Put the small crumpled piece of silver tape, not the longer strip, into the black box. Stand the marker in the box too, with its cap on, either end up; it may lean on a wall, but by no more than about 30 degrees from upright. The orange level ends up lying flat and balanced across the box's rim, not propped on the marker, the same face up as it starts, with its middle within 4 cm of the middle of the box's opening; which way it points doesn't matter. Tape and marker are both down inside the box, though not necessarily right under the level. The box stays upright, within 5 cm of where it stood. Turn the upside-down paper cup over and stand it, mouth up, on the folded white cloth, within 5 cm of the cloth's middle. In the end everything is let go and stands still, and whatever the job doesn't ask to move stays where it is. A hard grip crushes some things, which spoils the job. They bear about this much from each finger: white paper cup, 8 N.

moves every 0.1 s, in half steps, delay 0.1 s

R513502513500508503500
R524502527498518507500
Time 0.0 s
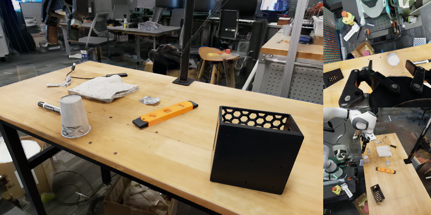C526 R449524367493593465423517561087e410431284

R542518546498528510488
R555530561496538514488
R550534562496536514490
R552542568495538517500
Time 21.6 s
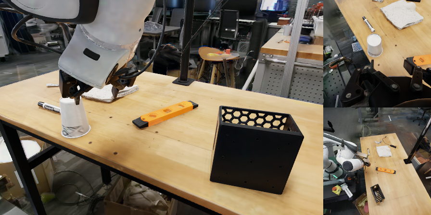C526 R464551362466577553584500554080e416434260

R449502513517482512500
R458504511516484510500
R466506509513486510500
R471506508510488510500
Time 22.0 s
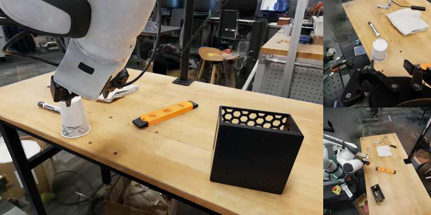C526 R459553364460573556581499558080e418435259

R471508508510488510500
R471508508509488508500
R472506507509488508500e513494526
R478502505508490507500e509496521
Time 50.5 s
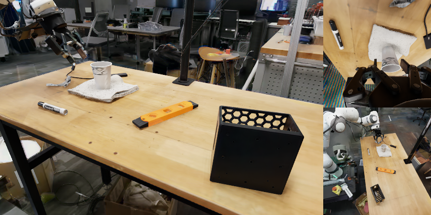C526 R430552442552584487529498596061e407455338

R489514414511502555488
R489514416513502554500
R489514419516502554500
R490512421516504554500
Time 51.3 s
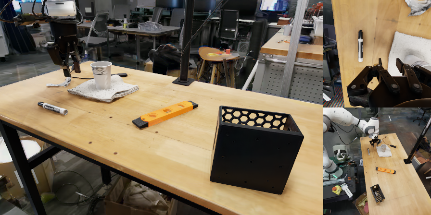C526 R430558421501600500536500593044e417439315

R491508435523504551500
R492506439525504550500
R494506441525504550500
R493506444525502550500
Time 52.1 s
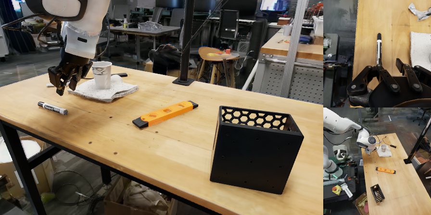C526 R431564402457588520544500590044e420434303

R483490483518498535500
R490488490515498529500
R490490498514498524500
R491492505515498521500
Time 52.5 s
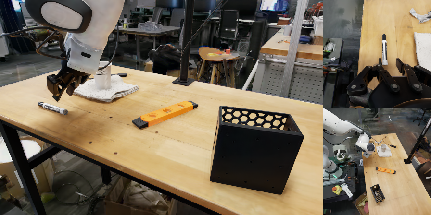C526 R430566396448581526545501589044e421434302

R489494509514498520500
R490498510512498521500
R492502512512498521500
R494502515511496520500
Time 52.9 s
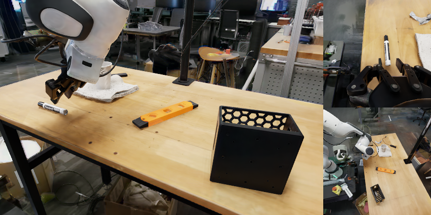C526 R429566394443577529546500589044e422434301

R497500518510496515500
R498496522509496511500
R497490525508496509500
R496488527508496509500
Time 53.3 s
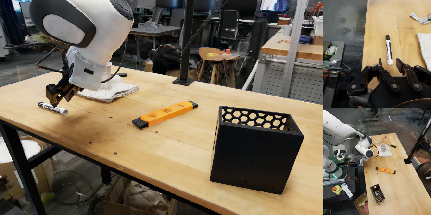C526 R429568393440574530546501589044e423435303

R496488527508496509500
R496488527508496509500
R500490526506498508500
R503494523504498505500
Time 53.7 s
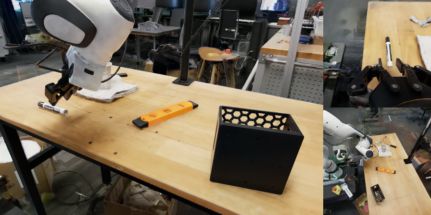C526 R428567394438572531545500589044e423435303

R503500516
R502502509
hold
hold
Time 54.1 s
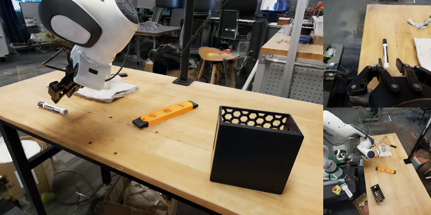C526 R429567396437571532544500590044e424436305

hold
R497498497
R497498497
R497498497
R497498497
R497498497
R497498497
R497498497
R497498497
R497498497
R497498497
R497498497
R497498497
R491512502502500506500
R482526507506500511500
R483528508506498511500
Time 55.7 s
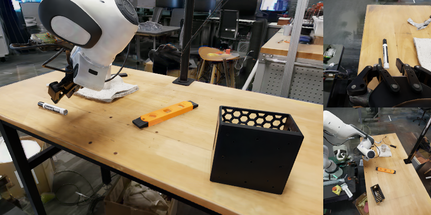C526 R428567397436570532545500589044e425436306

R486540508503498510500
R490544510502496509500
R494540512502496509500
R498538514502498506500
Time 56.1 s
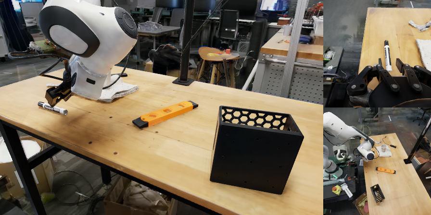C526 R425570396433566534545499589044e426437308

R503534516
R504532517
R505532516
R507532518
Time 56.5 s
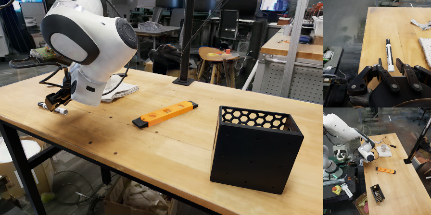C526 R424573396432565534545500589044e427438311

R508532517
R508528517
R508524517
R508520517500498500460
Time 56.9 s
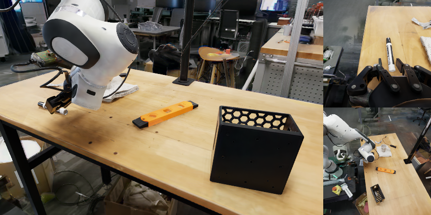C526 R424575396432565534544500590044e428439313

R508518517500498500460
R508516514500498500460
R506512508500500500468
R505508503500500500478
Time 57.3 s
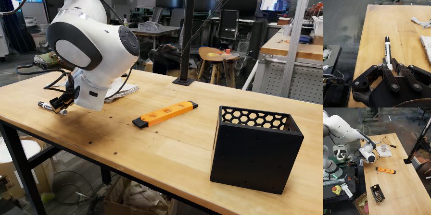C526 R425577398431565534544500590020e429440315

R503504500500500500483
R503504497500500500483
R502504496500500500483
R502504496
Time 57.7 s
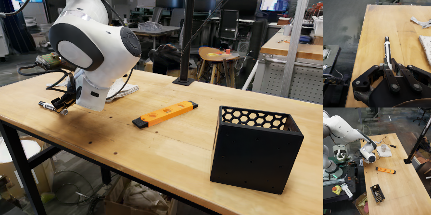C526 R425577399431564534544499590017e429441315

R502504496
R502504496
R502504496
R502504496
R502504496
R502504496
R502504496
R502504496
R502504496
R502504496
R502504496
R509478492497500497490
R517450489494500492490
R527406483492498486490
R536364474489498480490
R545334466488498476490
R529362466491500482490
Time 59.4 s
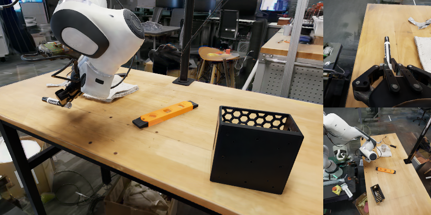C526 R430569399435569531542499591017e427438310

R532364456489502483490
R549382440485500479490
R572386427480498472490
R582400426482498471490
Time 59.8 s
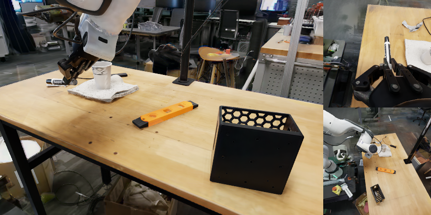C526 R438551396443578527540497592017e421433296

R583416431482500471490
R577436433483500473490
R551456446485502481490
R551464449485502481490
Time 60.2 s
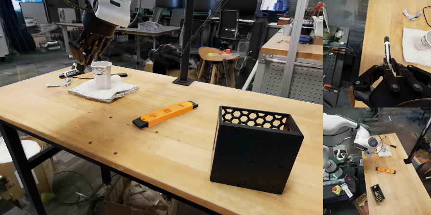C526 R452541388455587521538497592017e418432287

R560466447485500479490
R573464441486500476490
R555464450488500482490
R558462448486502480490
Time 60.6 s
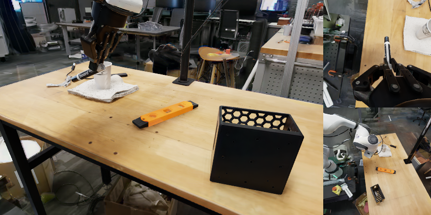C526 R462539383465592516536498593017e417432286

R563462447487500477490
R573462441484500474490
R555464450489502480490
R557464449488502479490
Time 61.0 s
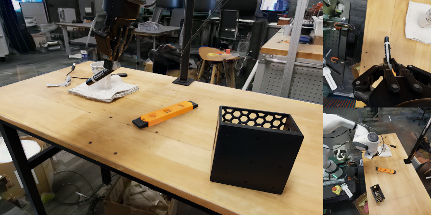C526 R472537378475596511534498594017e417432284

R563462447487502477490
R573460441486502473490
R556464452491502479490
R558464451490502478490
